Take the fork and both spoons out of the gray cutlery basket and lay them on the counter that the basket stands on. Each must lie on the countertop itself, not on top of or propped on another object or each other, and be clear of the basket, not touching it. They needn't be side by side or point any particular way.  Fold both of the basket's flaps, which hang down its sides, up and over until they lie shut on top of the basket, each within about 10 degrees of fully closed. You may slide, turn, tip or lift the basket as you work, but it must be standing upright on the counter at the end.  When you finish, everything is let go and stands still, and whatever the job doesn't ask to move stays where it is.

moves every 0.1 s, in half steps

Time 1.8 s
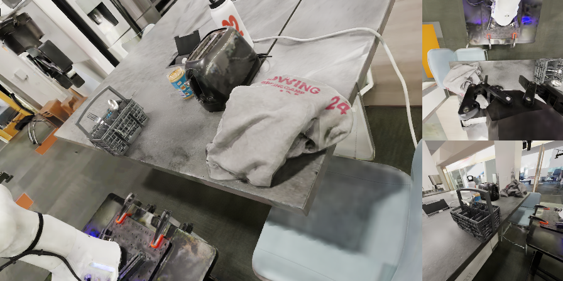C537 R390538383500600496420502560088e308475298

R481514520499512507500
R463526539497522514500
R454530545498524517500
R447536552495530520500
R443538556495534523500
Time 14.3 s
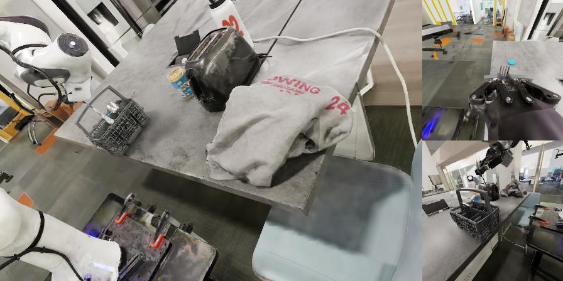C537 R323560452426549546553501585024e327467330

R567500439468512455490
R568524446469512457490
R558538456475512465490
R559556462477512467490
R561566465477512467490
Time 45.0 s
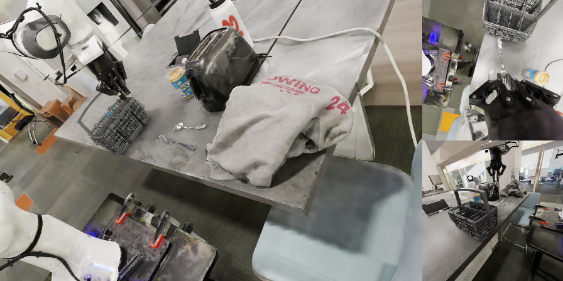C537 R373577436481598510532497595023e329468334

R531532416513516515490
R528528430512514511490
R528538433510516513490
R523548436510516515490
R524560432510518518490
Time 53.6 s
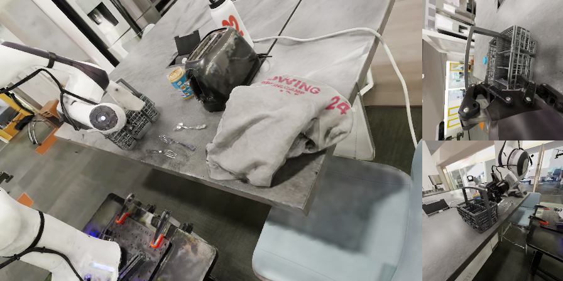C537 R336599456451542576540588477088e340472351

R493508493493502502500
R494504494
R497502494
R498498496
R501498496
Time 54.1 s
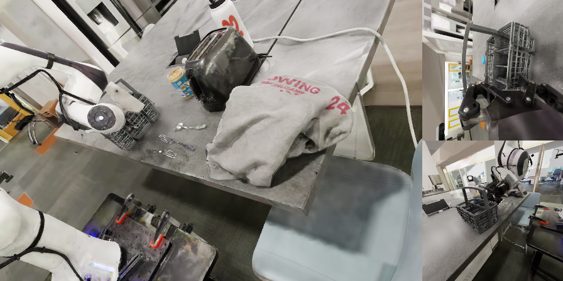C537 R335601456451544575539588474088e340472351

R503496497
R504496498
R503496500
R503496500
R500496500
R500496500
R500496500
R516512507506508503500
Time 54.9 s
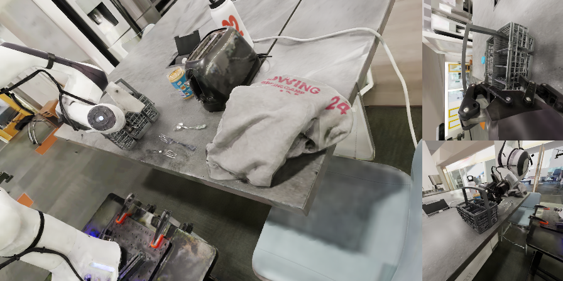C537 R336601456452544576539588473088e341472351

R533528512507516507500
R544546517510520510500
R551562521512522511500
R537562527512516511500
R522558535510510510500
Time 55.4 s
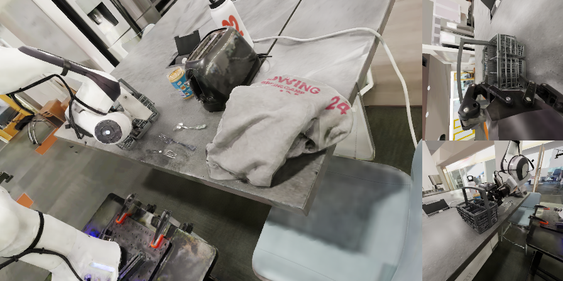C537 R342605457459538583530591473088e345474356

R508546541510504507500
R498538542509502505500
R498528534506500503500
R499524524
R499518518504498498474
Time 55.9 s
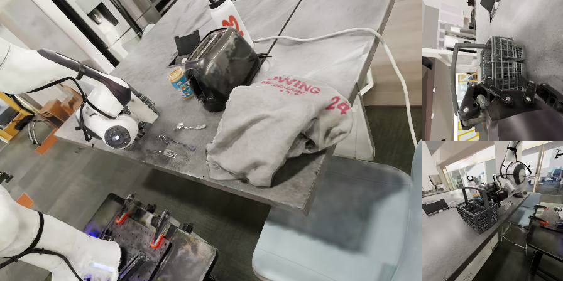C537 R342609461460534585526593475087e350478361

R497516514504498498474
R497514514503498497477
R496514513501498499487
R502510510501494499500
R506506503499490499500
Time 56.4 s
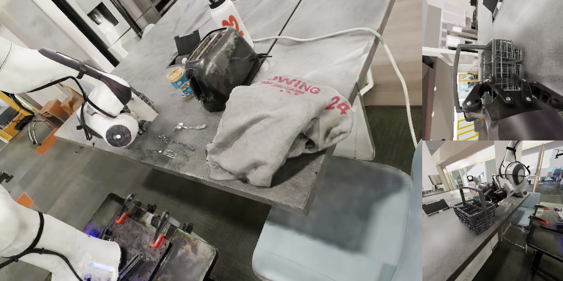C537 R342608463459533585527594477062e350479362

R513510498499484499500
R518512495497478500500
R521518492494484500500
R521524492493490499500
R522526488486496492500
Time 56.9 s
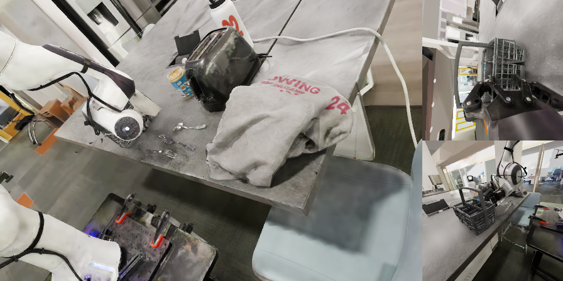C537 R342607464452533581531593481062e351479363

R521528484480498483500
R524530481474500475500
R525532477467500468500
R524532475471500475500
R521530475476502482500
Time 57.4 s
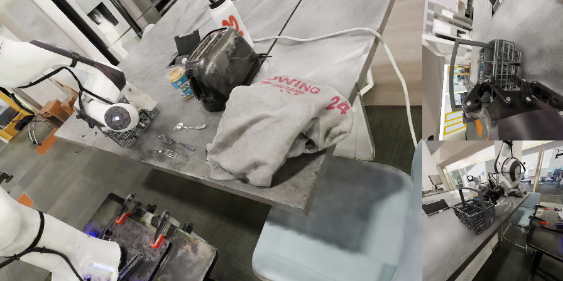C537 R344608464456544578542587475062e348477361

R518530476481502491500
R516530477486502495500
R516530477486502495500
R516530477486502495500
R516530477486502495500
R516528477486502495500
R516530477486502495500
R516530477486502495500
R516530477486502495500
R516530477486502495500
R516530477486502495500
R508514489486502495526
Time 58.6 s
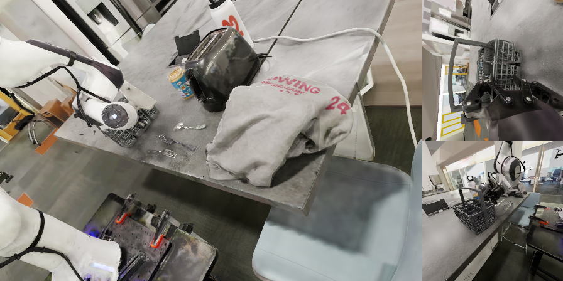C537 R344608464456545578543586474063e347477360

R500500500486502495526
R500500500487500496524
R497492503493500499514
R501490499493500499505
R504492496493500499500
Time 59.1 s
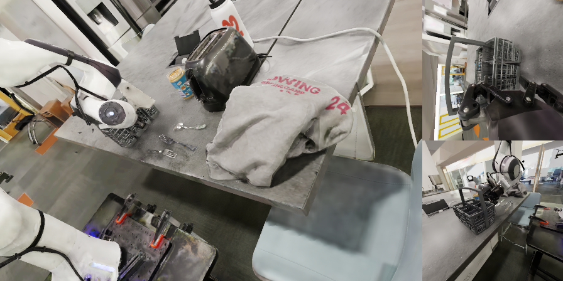C537 R343609465457549576545585471088e346477360

R511486486494500500500
R515478476
R522468466
R527462457
R529460450500502503500
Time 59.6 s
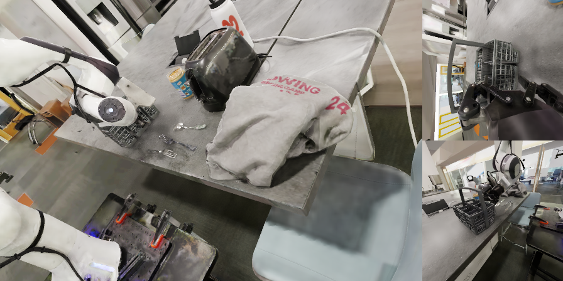C537 R346607463457550575545584469088e346476358

R523462450503502506500
R517466453504500510500
R513470457504500510500
R510472463504500510500
R511474466504500510500
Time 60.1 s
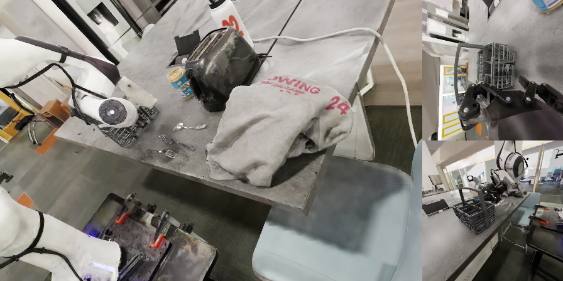C537 R349604458456547577542586471088e345474355

R509472467506500508500
R508474469504498507500
R505476472503498506500
R502478477
R500480480
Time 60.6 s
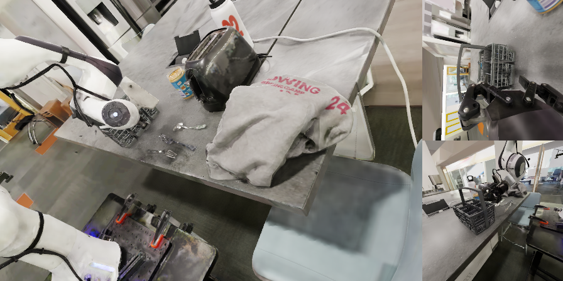C537 R351603456455545577540587472088e346474353

R498480482
R498482482
R501482484
R501486487
R501492493
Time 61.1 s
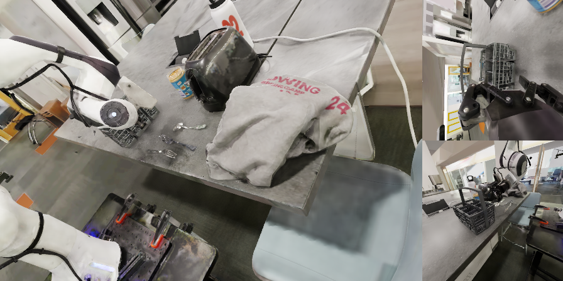C537 R351601454454544577539588473088e345473351

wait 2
R500504503
R500504503
R500504503
R500504503
R500504503
R500504503
R500504503
R500504503
R479512525501508501500
R460520545503518506500
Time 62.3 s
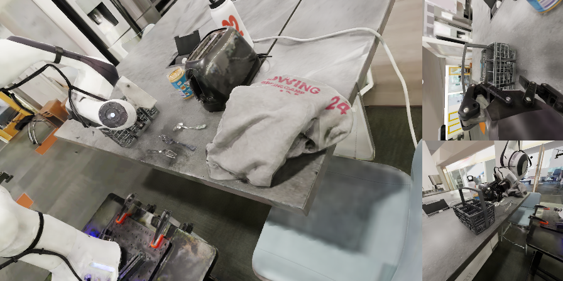C537 R350600454455543578537589473088e344473351

R453524552504520504500
R453546555506512506500
R464564555507508507500
R479562554509506505500
R486556553509504505500
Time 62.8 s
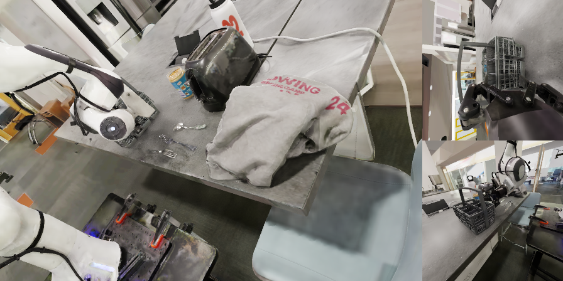C537 R341606462457537583529592474088e347476359

R486544550507504504500
R483532547507502501500
R487520537
R489514526
R495508517503502497474
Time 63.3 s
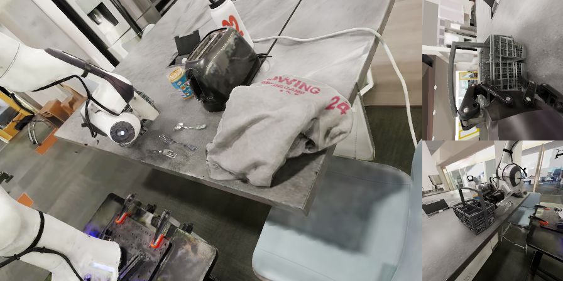C537 R340610467456533583526594476087e351481366

R496504516501504496474
R496504513501504496476
R495502514501502496486
R502496510501498496487
R507488507501496496487
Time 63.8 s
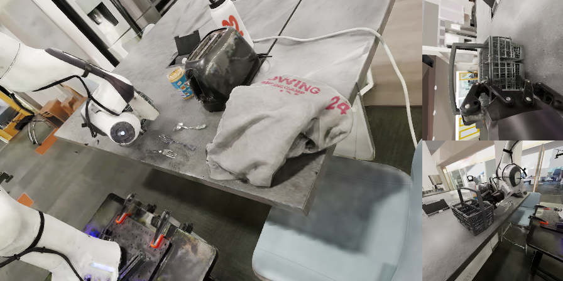C537 R339610467456533584526594476075e351481366

R517488502501488496490
R525490497501484496490
R528490499501486499490
R524498501501492499490
R513506504
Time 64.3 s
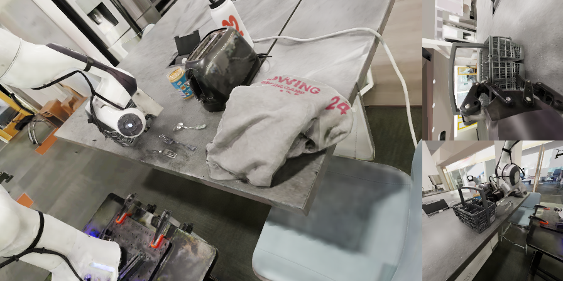C537 R343610465451534580530593478075e353481365

R504508507
R506510506494496489490
R509510503487496479490
R513512498482498469490
R517514494477498461490
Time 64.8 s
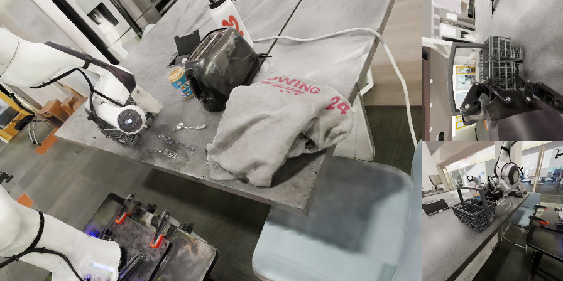C537 R344609467451538578533591476076e352481365

R515516490479500467490
R512518487484500473490
R512524484488500480490
R514528483490500485490
R514528483490500485490
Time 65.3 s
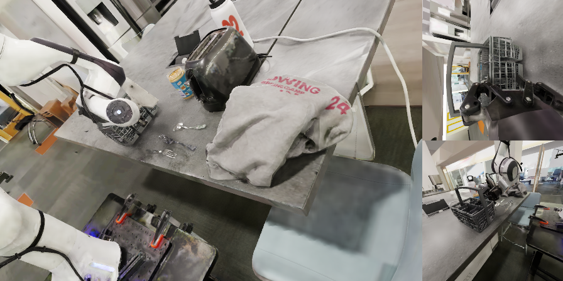C537 R343608467454545576540588473077e348478362

R514528483490500485490
R512528484491500486490
R510524487493500490490
R504518490496500493483
R498514493497500497482
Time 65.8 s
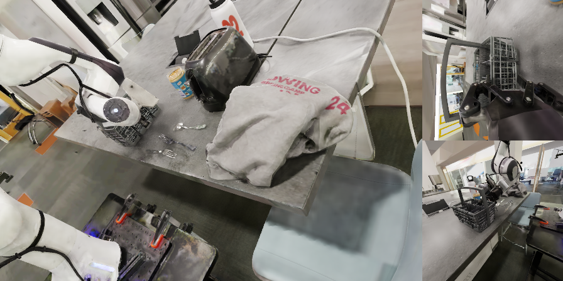C537 R346610466457550575545584470081e347478362

R496510496499498499482
R494508497
R494508497
R494508497
R494508497
R494508497
R494508497
R494508497
R494508497
R494508497
R494508497499498501514
R494508497499498501507
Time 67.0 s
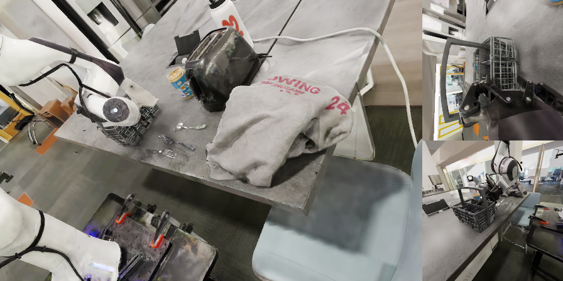C537 R346611465457551575546583469083e347478362

R494508497499498501507
R492502500
R490498504
R490498504
R490498504
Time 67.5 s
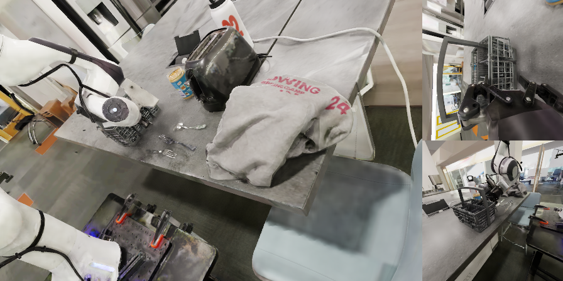C537 R346612465458552574547583468088e348478363

R490498504
R490498504
R490498504
R490498504
R489498509507502513500
R488500516512502520500
R486498520518504528500
R484496523523504533500
R485494524526504536500
R486492523528504538500
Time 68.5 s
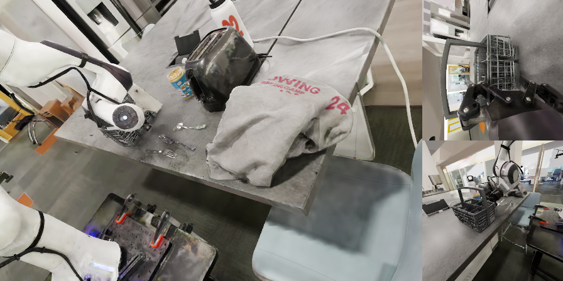C537 R344612465452542577537589474088e351481365

R489488523528504538500
R491486524526504536500
R498486523522504526500
R502488521516504518500
R509480517517504519500
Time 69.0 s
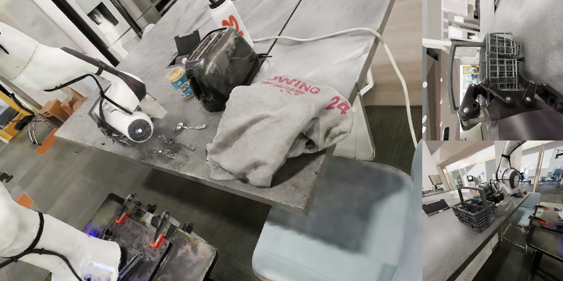C537 R342612466448528580524595482088e357485368

R513470512520504525500
R516462510525504532500
R519454509526504536500
R517454511523504528500
R516458515519502521500
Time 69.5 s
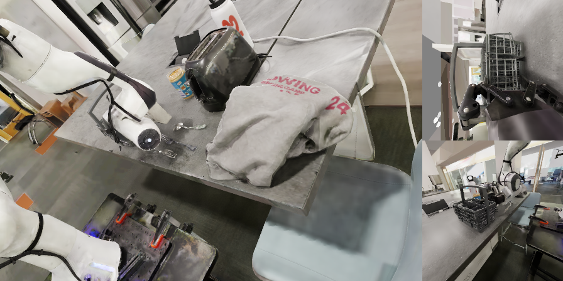C537 R343611465446517583513598488088e362488370

R513458518516502515500
R510458518513502512500
R510460518513502512500
R510460518513502512500
R512464517512502511500
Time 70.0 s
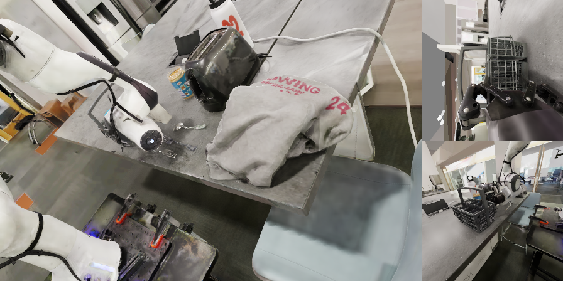C537 R344609466446513583511599492088e363489370

R510472513509502508500
R506480508504500507500
R500488506
R497490503
R499494501
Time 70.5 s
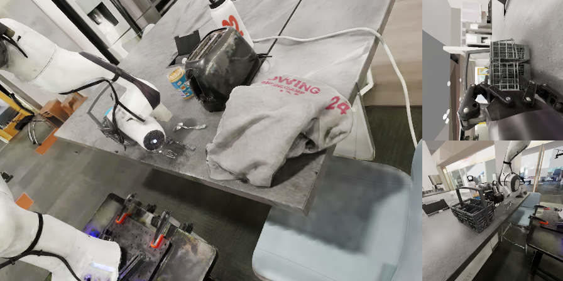C537 R345606467446508584507600495088e364489370

R497496500
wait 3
R506496494
R514494488
R521490484
R526486481
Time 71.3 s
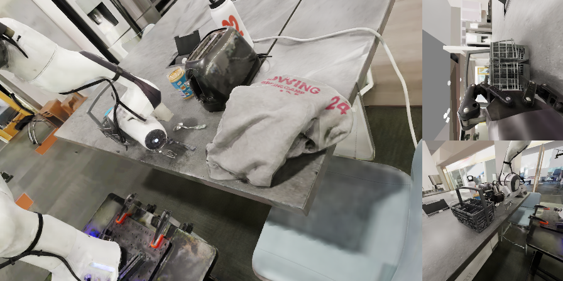C537 R346606466445508583507600495088e364489369

R528482480
R525478480
R524468478
R522460477
R518444478497502494500
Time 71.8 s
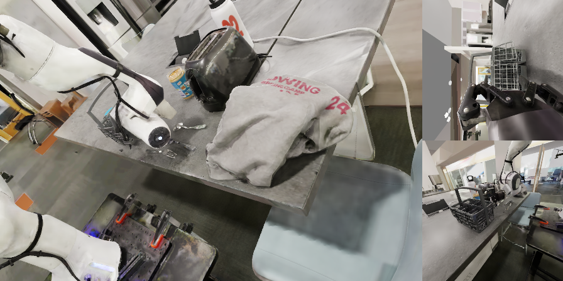C537 R352603464445508583507600495088e364487366

R512432479493502490500
R494412486485502478500
R479400493477502467500
R452394507469500460500
R428394517466502454500
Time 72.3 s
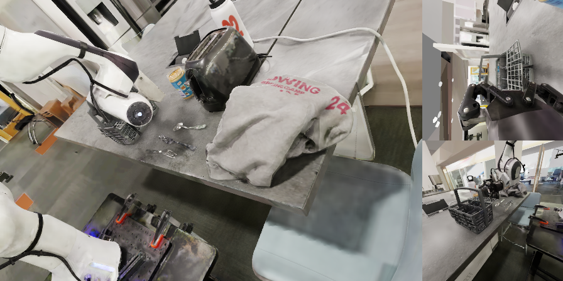C537 R351589467447522582520597486088e351477356

R417414523468502455500
R416436524471504458500
R437464514480506469500
R444486518481506474500
R447498529481506474500
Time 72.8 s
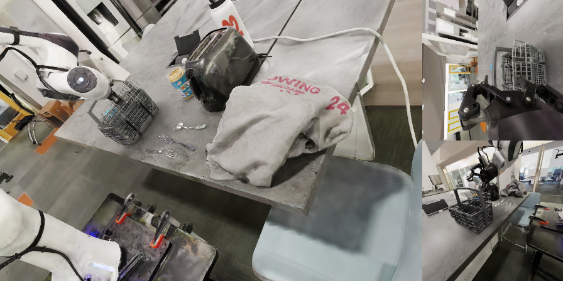C537 R336577473454546576541587473088e333469344

R465506528485506481500
R472466512485508478500
R486430492487510473500
R498392473488512469500
R499360458491514469500
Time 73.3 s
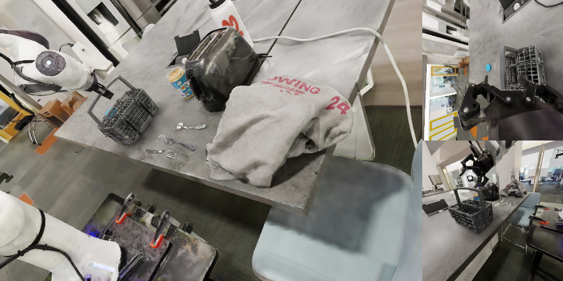C537 R332569476464559572552577463088e328468339

R499390458495512476500
R499436460498510484500
R503484465497508492500
R508514474497506494500
R508520483496504496500
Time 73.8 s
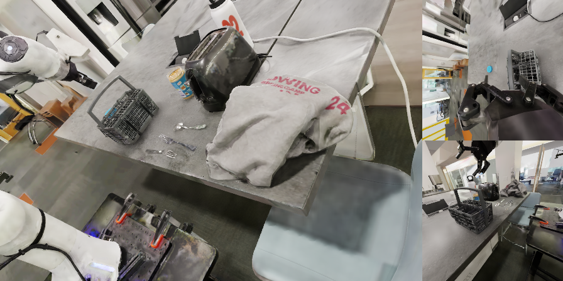C537 R331556472471562573556573461088e321468326

R505516489
R503508491
R500502497
hold
R497496500
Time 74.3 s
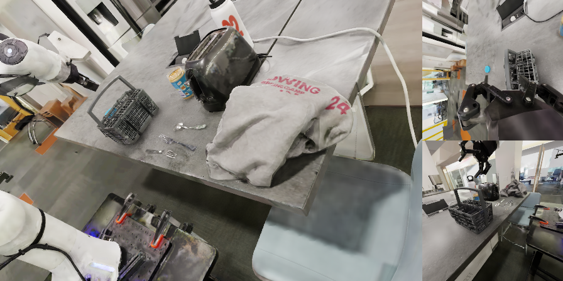C537 R332558471472563573557572459088e320468326

hold
hold
hold
hold
hold
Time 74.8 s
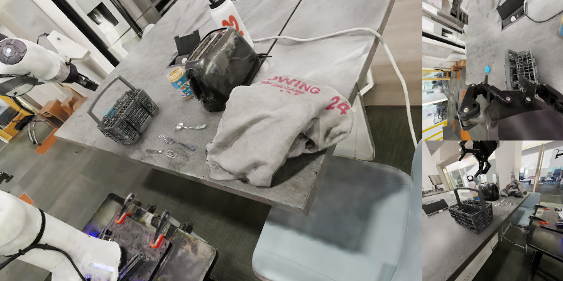C537 R332558471473563573557572460088e320468326

hold
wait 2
R500502500513470466500
R500502500524444434500
R500502500524446437500
R501502499529434423500
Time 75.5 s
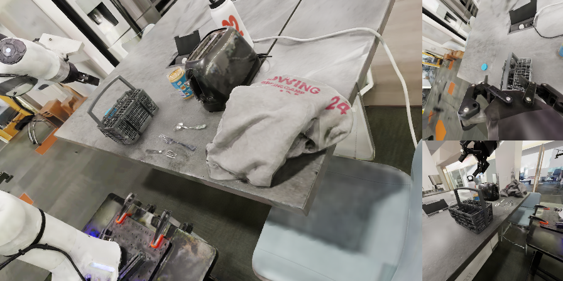C537 R332558471473563573579558480088e320468326

R501502499533424413500
R501502499528438427500
R501502499531430419500
R501502499535424412500
R501502499528438427500
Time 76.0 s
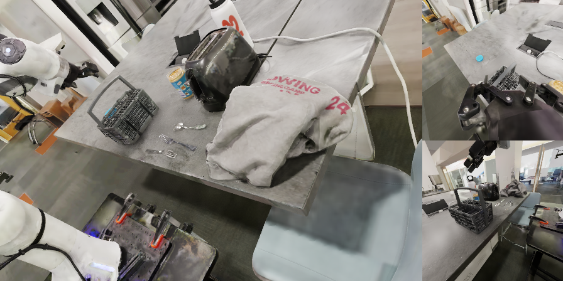C537 R332558471473563573596511527088e320468326

R501502499532432420500
R500502500535424412500
R500502500528438427500
R501502499531430419500
R503502500535424412500
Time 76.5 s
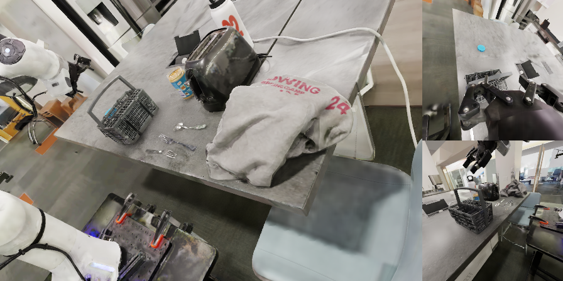C537 R332558471473563573569460561088e320468326

R503502500528438427500
R503502500532430420500
R503502500535424412500
R503502500529436426500
R503502500534430419500
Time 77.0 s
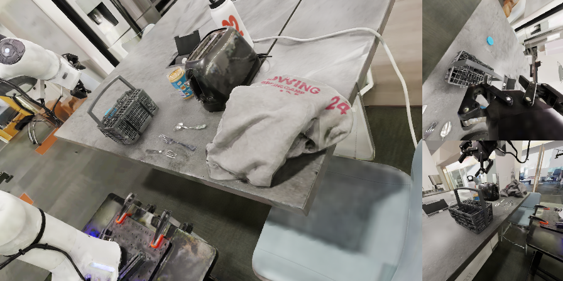C537 R332558470473563573510427567088e320468326

R503502500535424412500
R503502500530438429500
R494502500507456446500
R486502503486474459500
R477502503472482462500
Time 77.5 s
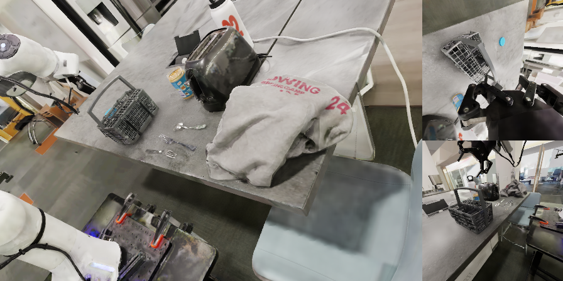C537 R331559470475570567460430558088e320468326

R468498508467488465500
R471494511465492467500
R473496510463492470500
R478498509461492471500
R480498512460492470500
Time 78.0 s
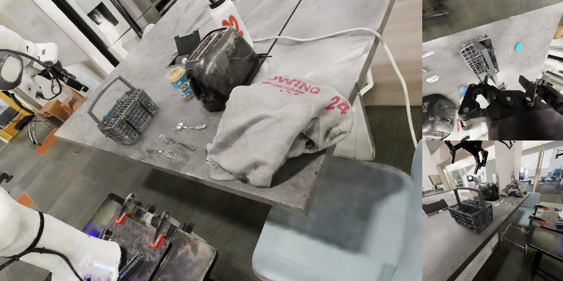C537 R324559469491588547441457569088e316468328

R478498517461492468500
R474500525463492470500
R470504532464490471500
R467506538464488471500
R464510543467488471500
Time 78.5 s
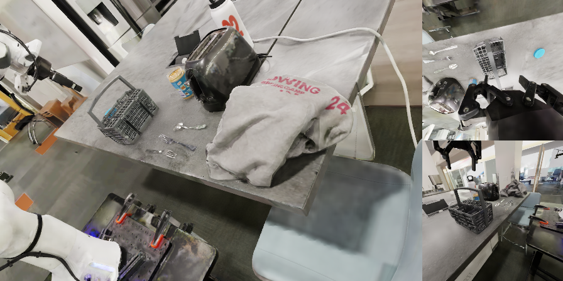C537 R319560469516595525431493572088e318469337

R460512550468486472500
R457518556471486472500
R453524560473486474500
R448534563474484472500
R445546563474484472500
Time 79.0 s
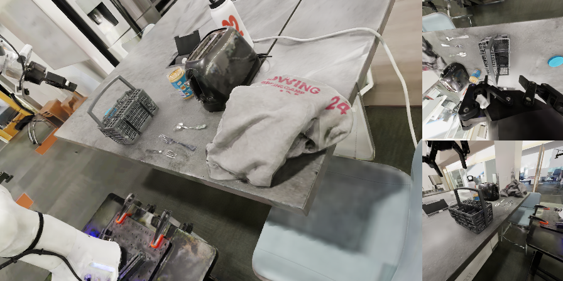C537 R313561475541590515427523564088e330474357

R446554562474484469500
R452560559472484465500
R457566556471486464500
R462572552472486462500
R473584546471486461500
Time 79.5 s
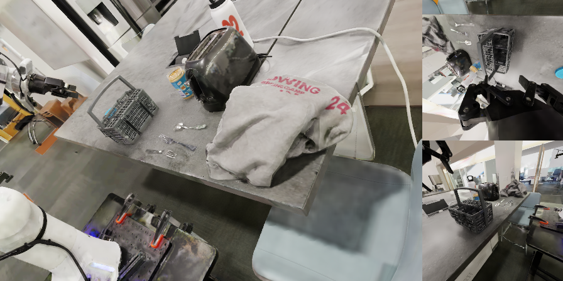C537 R304568483563577512431548554088e328487379

R484592540469484460500
R501606531468484458500
R513614524468484458500
R516594515471488470500
R520592511472488471500
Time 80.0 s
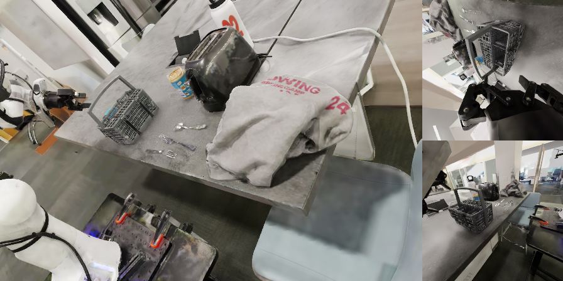C537 R304582487580559511442569543088e318501391

R523584508472488471500
R523580505474488472500
R516566501477492478500
R513562501477494481500
R513554501478494482500
